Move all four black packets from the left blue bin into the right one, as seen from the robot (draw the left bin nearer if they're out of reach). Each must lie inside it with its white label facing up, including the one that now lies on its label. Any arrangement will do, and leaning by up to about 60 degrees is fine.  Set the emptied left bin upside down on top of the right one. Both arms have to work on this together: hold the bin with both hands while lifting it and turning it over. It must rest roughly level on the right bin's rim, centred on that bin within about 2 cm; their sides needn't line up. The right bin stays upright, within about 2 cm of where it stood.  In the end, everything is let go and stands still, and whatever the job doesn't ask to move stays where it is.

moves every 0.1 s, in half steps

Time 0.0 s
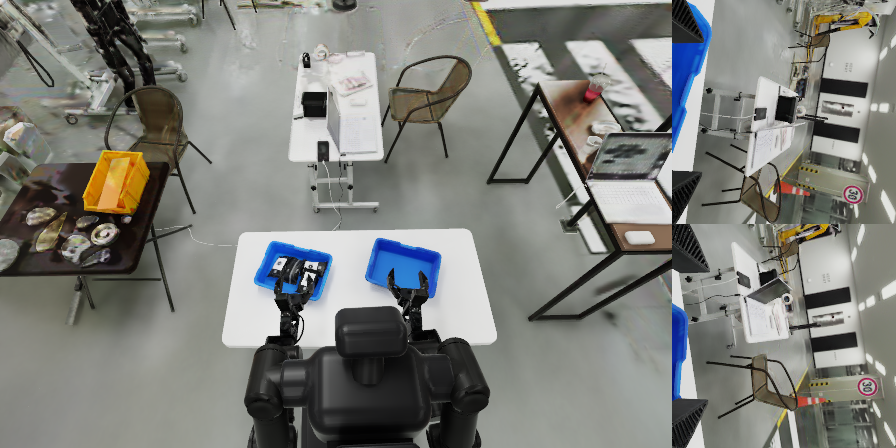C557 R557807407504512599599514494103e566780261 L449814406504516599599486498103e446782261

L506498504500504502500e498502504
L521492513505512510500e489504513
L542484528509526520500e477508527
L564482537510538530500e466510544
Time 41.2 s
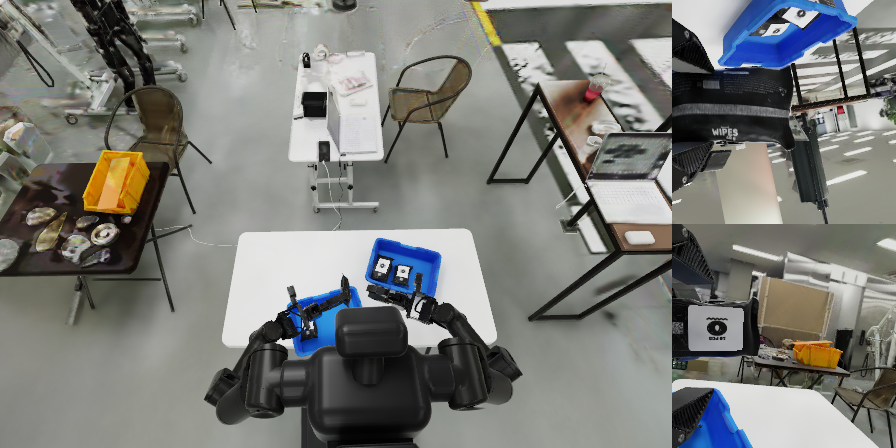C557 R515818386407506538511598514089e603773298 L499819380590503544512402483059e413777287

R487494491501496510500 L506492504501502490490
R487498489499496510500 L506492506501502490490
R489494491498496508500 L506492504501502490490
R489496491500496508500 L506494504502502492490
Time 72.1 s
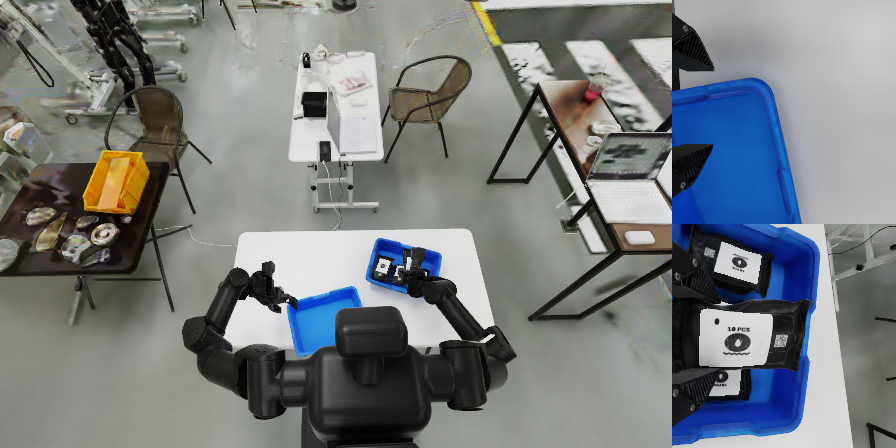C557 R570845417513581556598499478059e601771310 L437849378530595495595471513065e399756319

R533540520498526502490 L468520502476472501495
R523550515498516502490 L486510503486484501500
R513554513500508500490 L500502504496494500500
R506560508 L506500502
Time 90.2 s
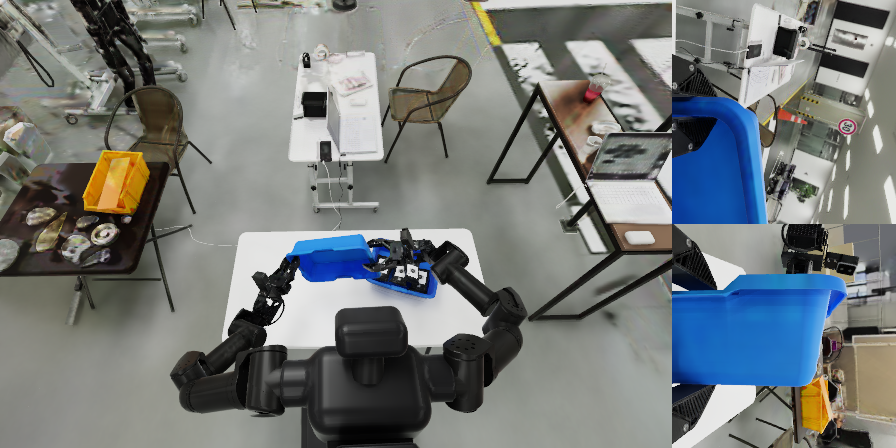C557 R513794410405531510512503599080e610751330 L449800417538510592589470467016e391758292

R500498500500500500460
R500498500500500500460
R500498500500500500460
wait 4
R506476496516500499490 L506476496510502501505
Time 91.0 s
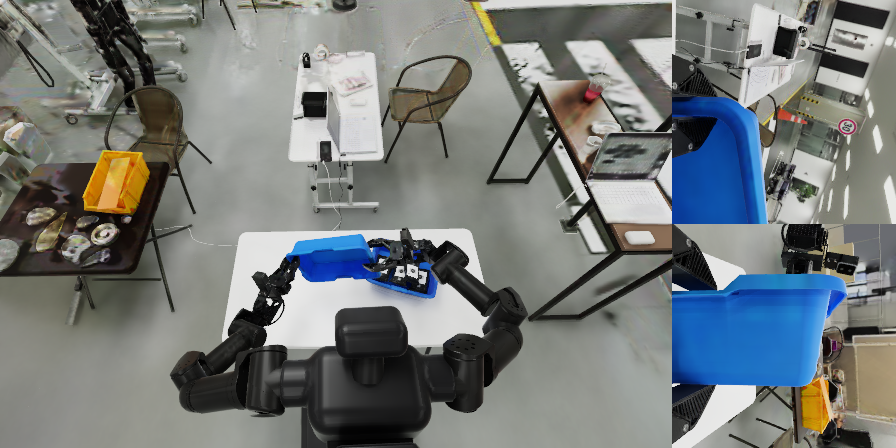C557 R513793410405531511512501599080e611750329 L449799417538508592589471466016e391758292

R509450489530500496490 L510454493518504503500
R511444485536498496490 L513452489518504501500
R509444485536498496490 L511454489518504501500
R507448484536500496490 L509456489520504503500
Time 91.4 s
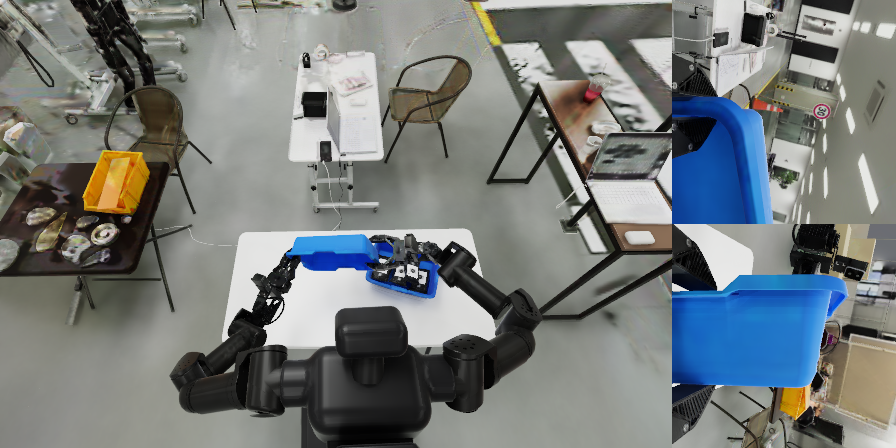C557 R515782408406530518511476596080e617746325 L451788416540495591589478460016e391758292

R507448482536500496490 L509456489520502503500
R507450482536498496490 L509462489518502503500
R505450482536498496490 L507462490518502503500
R503452482536498498490 L504462492518502505500
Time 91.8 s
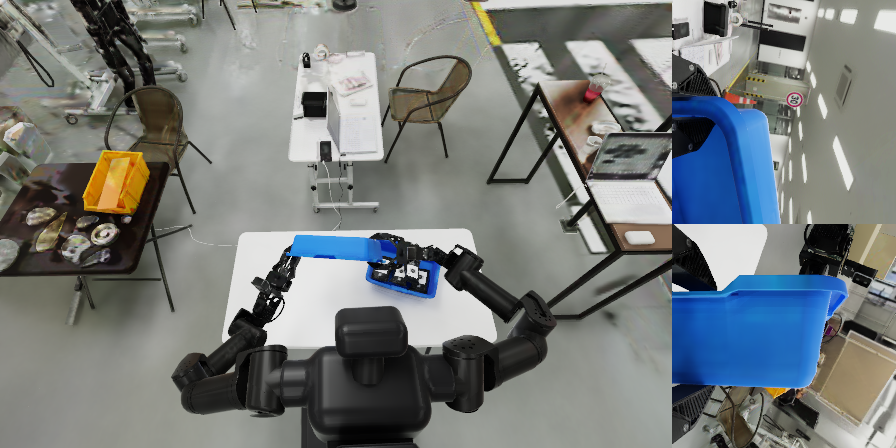C557 R516772405407527526510451587080e623741320 L453778414542482589589487455016e392759291

R501454480536498498490 L504464492518502505500
R499456480536498496490 L502466492518500503500
R499456480536498496490 L500464494518500503500
R499458480536498496490 L500464494518500505500
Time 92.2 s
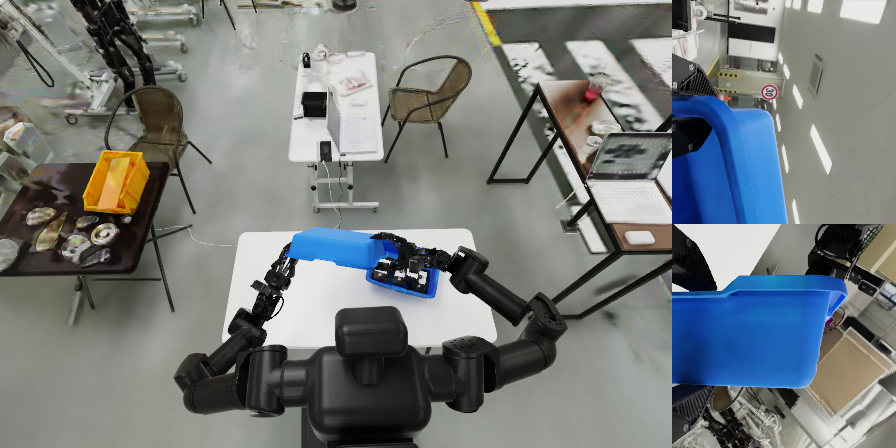C557 R516763401408522531508430571080e626737317 L453769412544471585588496453017e394761292

R497460480536498498490 L498466494520498505500
R495462480536498498490 L496466494520498503490e516518499
R495464480536498496490 L496468496518498503490
R493464480538498496490 L494470494518498503504
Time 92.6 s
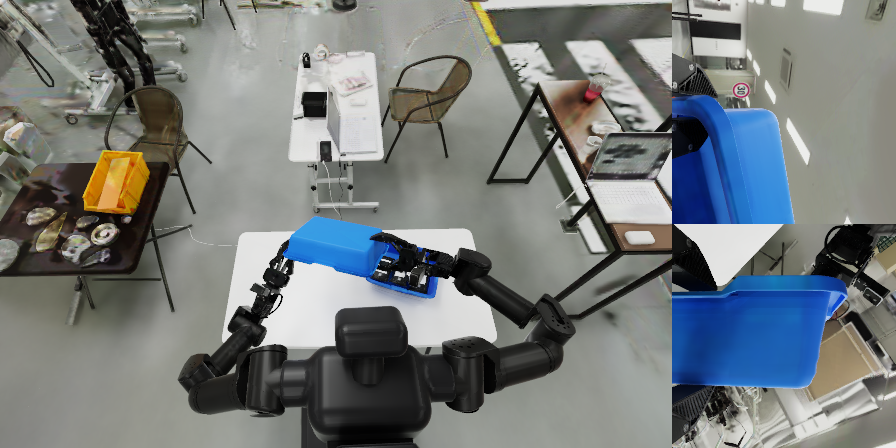C557 R515755398408515536506414550080e629734314 L453761411544459580589506454017e396763293

R493468480538498496490 L494472494518498505500
R491468480536498496490 L492472494518496505490
R491468480536498496490 L490470495520496503490
R489472483536498496490 L490472497518496503504
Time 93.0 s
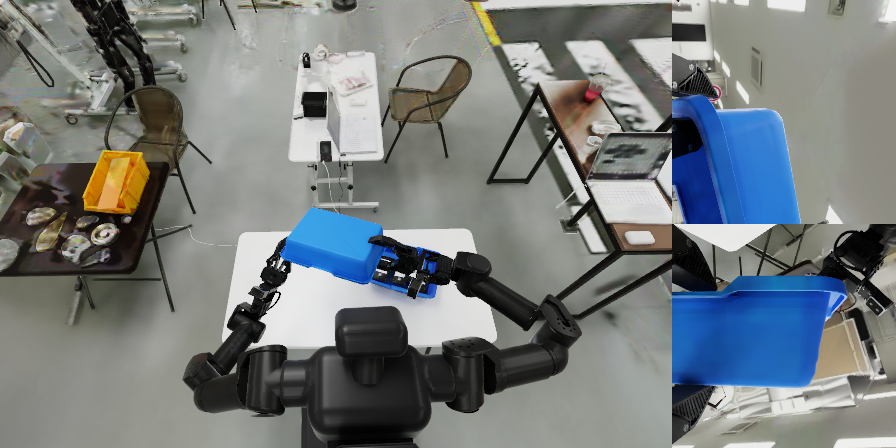C557 R513749394408507538503403525080e630732312 L451753409544449574589516458017e399766294

R489474483536500496490 L490474497518496503500
R487474483536500496490 L488472495520494503490
R487476483536498496490 L488472495520494503490
R493486490522498497490 L492486498510498501504
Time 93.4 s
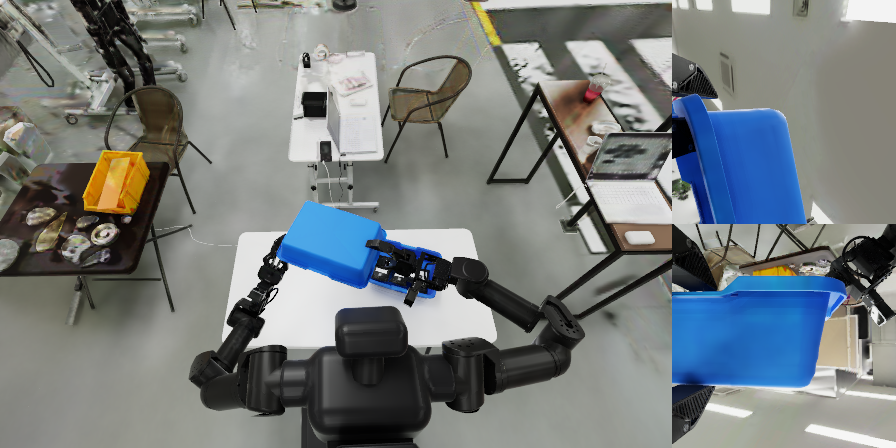C557 R511744391408500538500400501080e631731311 L449747407543440567590523463017e402768297

R498496496
L498504502498500500490
L498504502
L500504502498498500504
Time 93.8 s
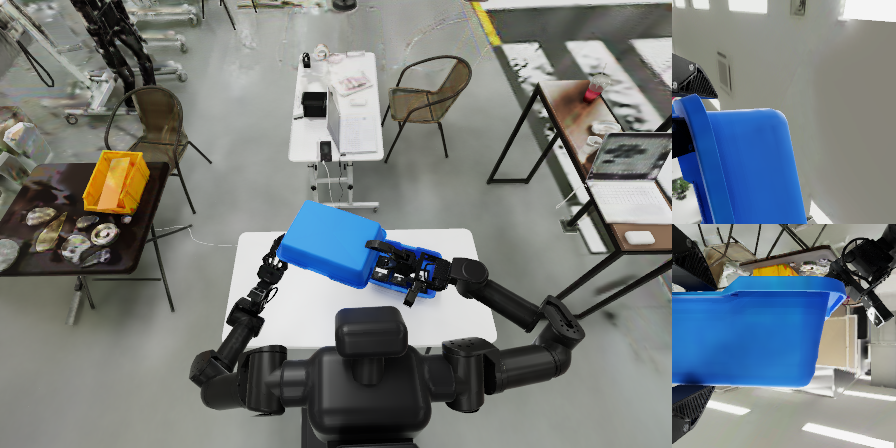C557 R511744391408500538500400500080e631731311 L449747407543440567590523463017e402768297

L500506502
L500504500500500500490
L500502500500500500504
hold
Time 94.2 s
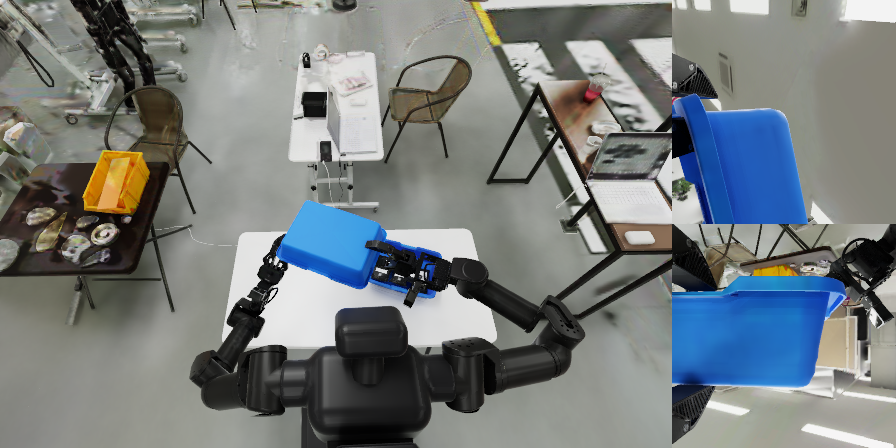C557 R511744391407500538500400500080e631731311 L449747408543440567590523463017e402768297

L500500500500500500490
L500500500500500500534
L500500500500500500534
L500500500500500500528
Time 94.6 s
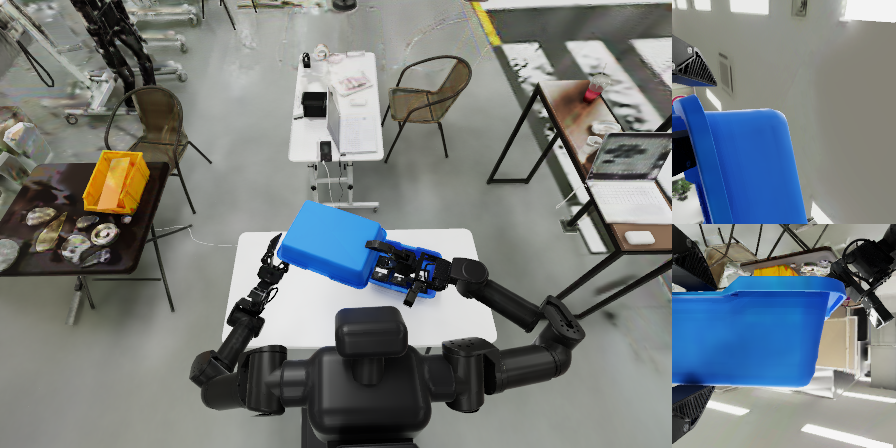C557 R511744391408500538499400500080e631731311 L449747408543440567590523463043e402768297

L500500500500500500511
hold
hold
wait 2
L498508498
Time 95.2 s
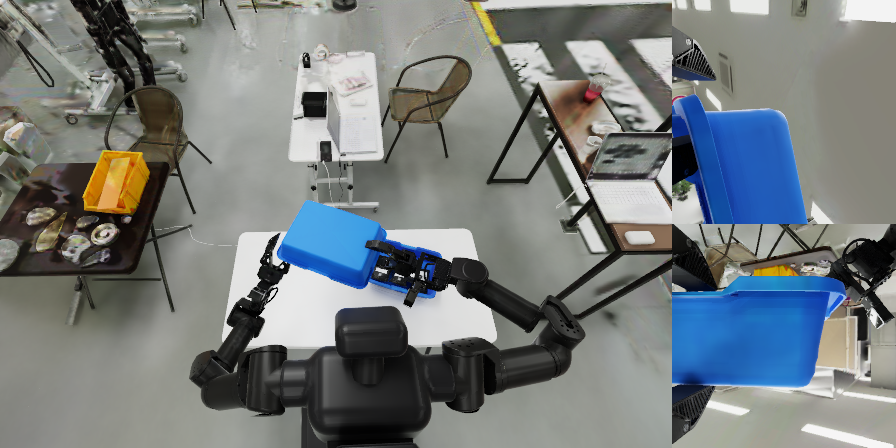C557 R511744391408500538500400500080e631731311 L449748407543440567590523463050e402768297

L498516498
L500520498
L500516498
L500514498
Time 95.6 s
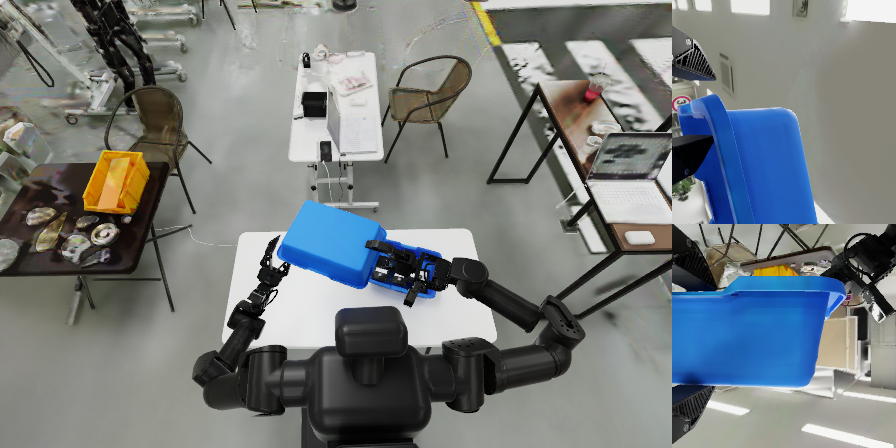C557 R511744391408500538500400500080e631731311 L448751407543440568590523464050e403770297

L500514498
L500512498
L500506498
hold
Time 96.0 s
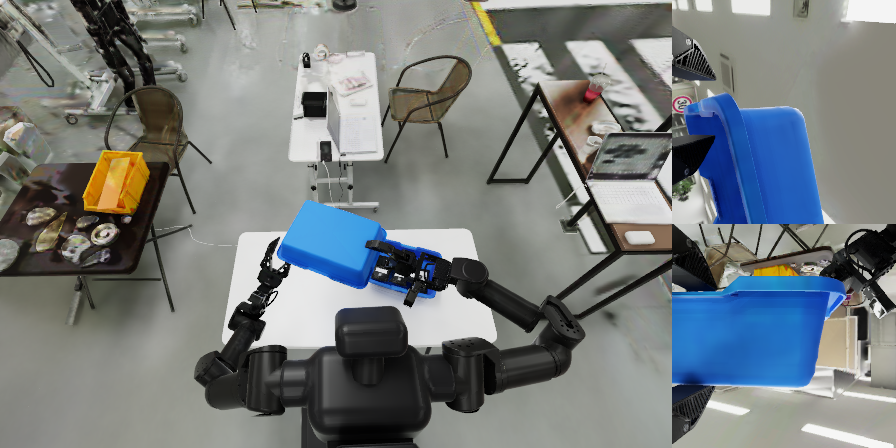C557 R511744391408500538500400500080e631731311 L448753407543440568590523464050e405771298

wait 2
L498522496
L492544494
L482554503494500500500
L474548507490500501500
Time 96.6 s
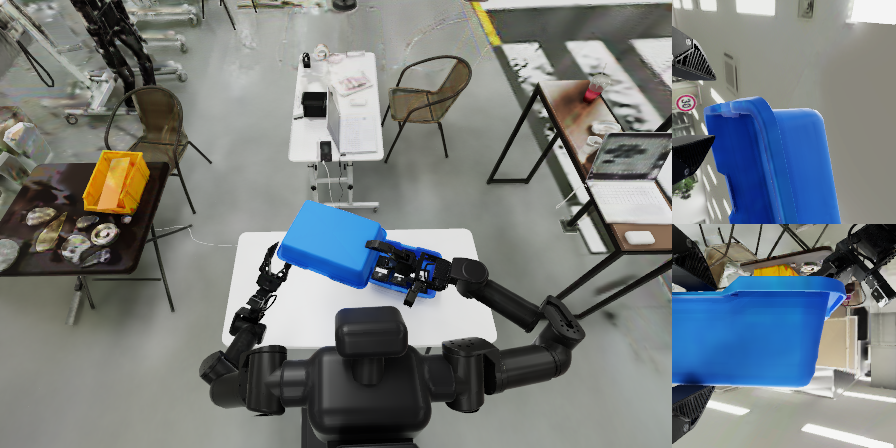C557 R511744391408500538500400500080e631731311 L445761406543441569590522463050e407772299

R502502502500502500490 L467538512484500501500
R502506504500504500490 L461532516480500501500
R502512504500506500490 L459530516480500501500e473482481
R502514504498508500490 L461530516480500501500e475482481
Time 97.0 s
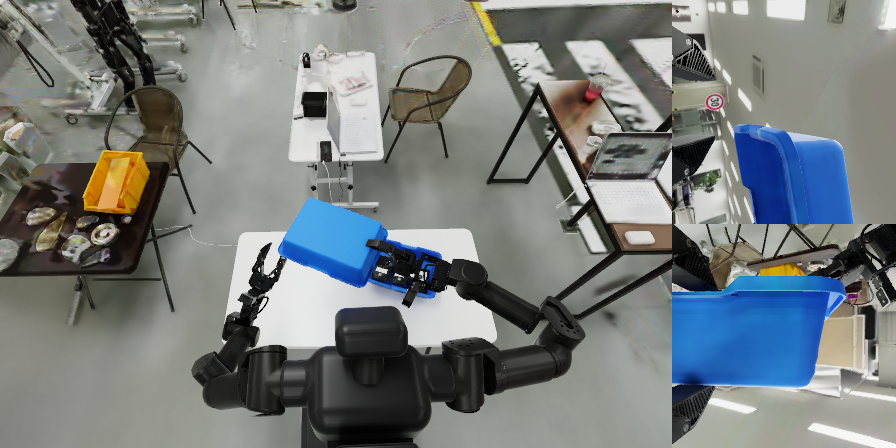C557 R512745392409500542500400500080e631731310 L437768410542451576590517460050e403769297

R506520506498510500490 L457528514480500501500
R506522506500512498490 L457528514478502501500
R506528508500514498490 L459530516478502501500
R506530508500516500490 L461528514480502501500
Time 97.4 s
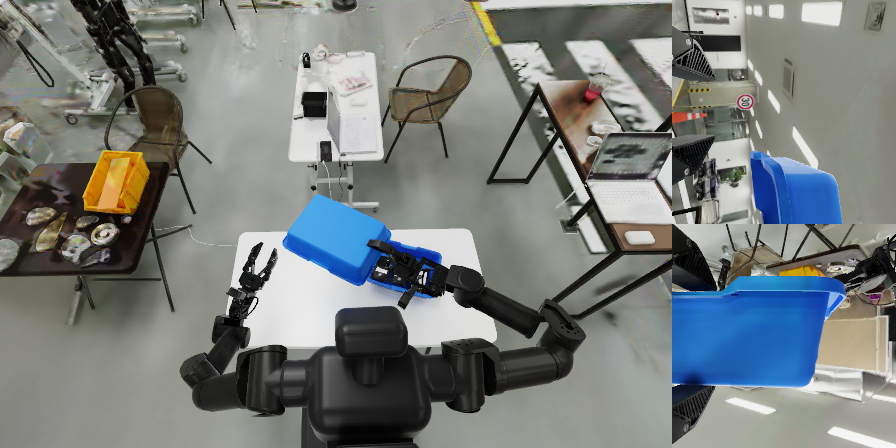C557 R514749395414500551500400499080e631731308 L427774414542463583590510458050e397764295

R510536507498518500490 L476516507488500501500
R510540505498518500490 L496504500
R510544507498520500490 L504502498
R511548509498522500490
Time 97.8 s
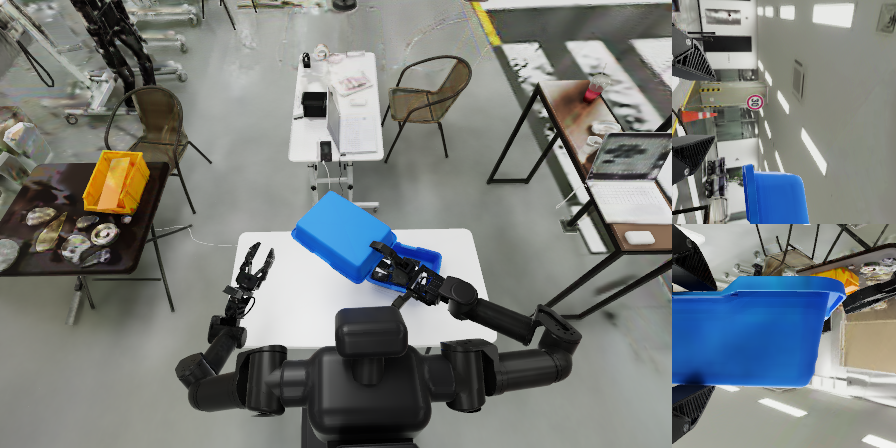C557 R517757399423500564499400499080e631735306 L425775415542466584590509458050e395762294

R512552505498524500490
R514554505498526500490
R514556503498524500490
R514556503498524502490
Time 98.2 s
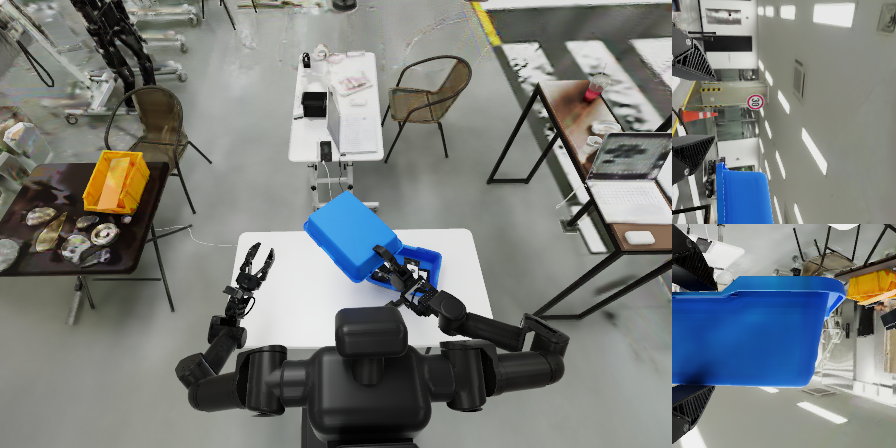C557 R522767402437500578499400499080e628743305 L425775414542466584590509458050e395762294

R514556503498524500490
R516560503498524500490
R516560503498522500490
R518558503498522500490
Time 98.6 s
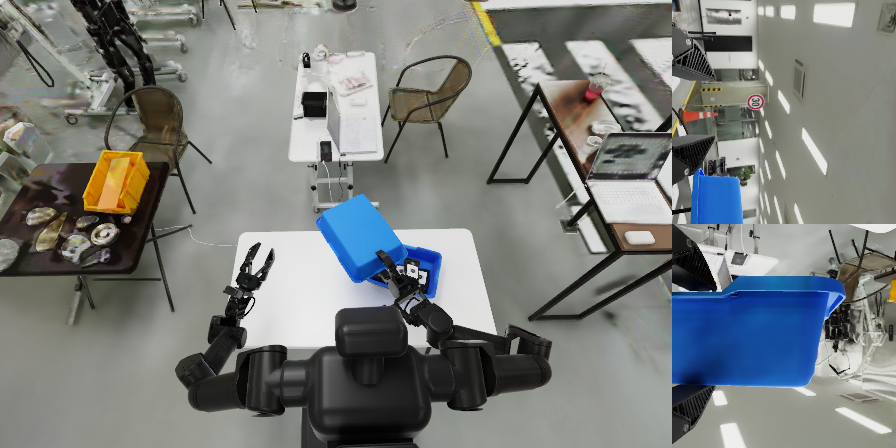C557 R526779404452501588499400500080e622753303 L425775414543467584590509458050e395762294

R518556503500522500490
R518556501500522500490
R520558499500522500490
R520554499500520500490
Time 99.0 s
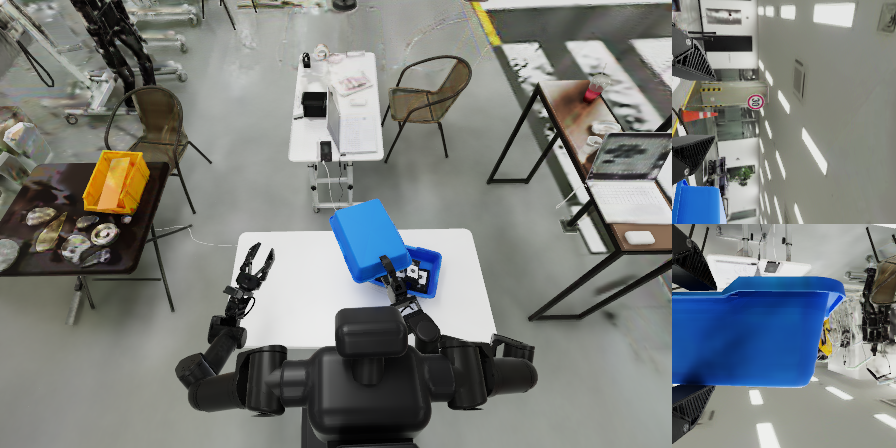C557 R531790405468500595499400500080e615762301 L426775414543467584590509458050e395762294

R520556501500520500490 L500500500500500500540
R520554501500520500490 L500500500500500500540
R520554499498520500490 L500500500500500500540
R522554499500520500490 L500500500500500500526
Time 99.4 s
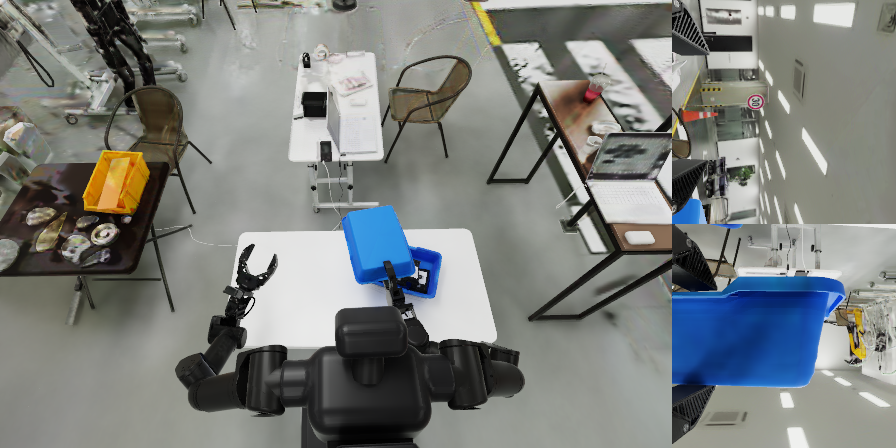C557 R536801405482500598499400500080e607769299 L426775414543467584590509458093e395762294

R522552499500518498490 L500500500500500500514
R526552501500518498490 L500500500500500500506
R526550501502520500490e455532478
R526552501500520500490e451530479
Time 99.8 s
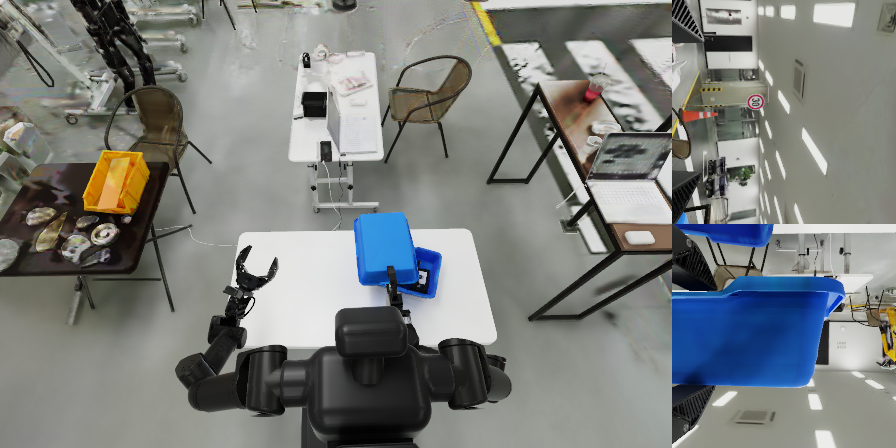C557 R542812405496500600499400500080e598776296 L426775414543467584590509458103e395762294

R528554498500518500490
R530552500500518498490
R528550498500518498490
R528548498500518500490
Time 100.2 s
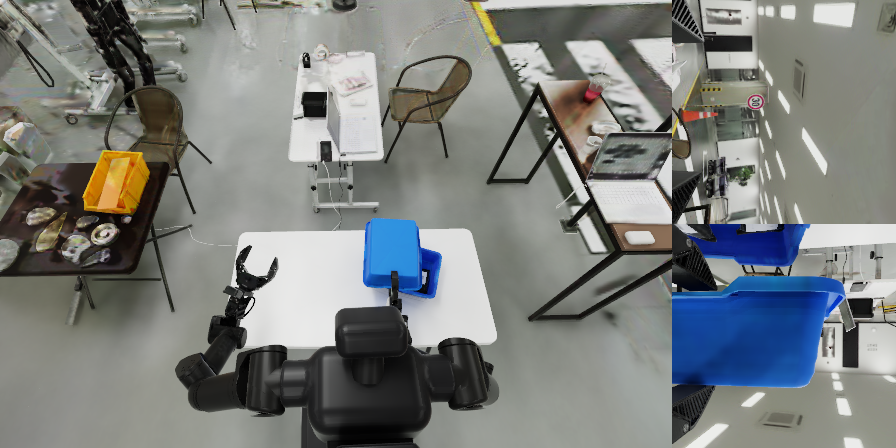C557 R548823405509500600499400501080e589780293 L426775414543467584590509458103e395762294

R528550498500518500490
R530550498500516498490
R526546499500514498490
R524538499500512500490
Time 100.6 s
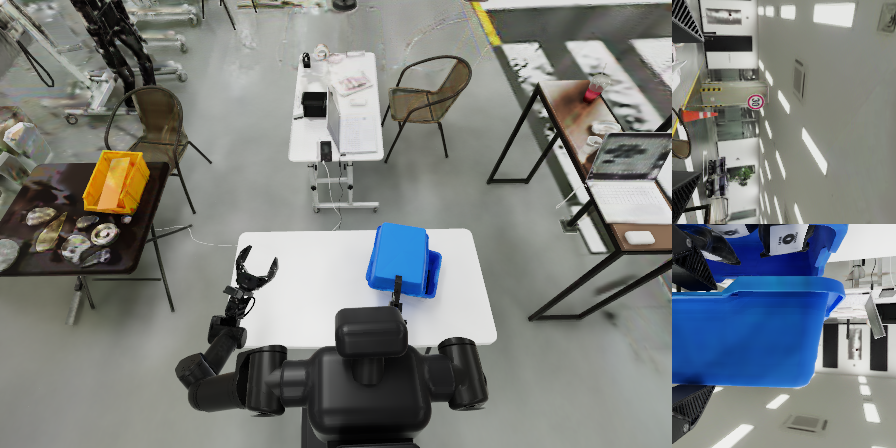C557 R553833405521501598499400501080e581783293 L426775414543467584590509458103e395762294

R512522499500508500490
R512516499500506498490
R510516501502506500490
R510514501502506500490
